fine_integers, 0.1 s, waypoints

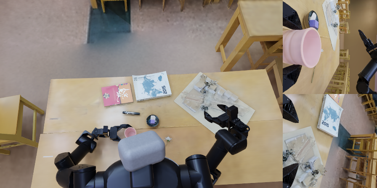R 381 -455 243, 76 29 -59, 36 -93 1, 92. L 288 44 64, -9 -98 -15, -100 9 0, 75. Camera 27 -9 1383, 39 -2 -92, -8 -100 -1
38061,-45482,24272,-26176,-4926,-13387,9240,28757,4409,6423,12480,-13626,10721,7498

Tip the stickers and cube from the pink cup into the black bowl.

38061,-45482,24272,-26176,-4926,-13387,9240,28642,4361,5777,12528,-13524,10715,6323
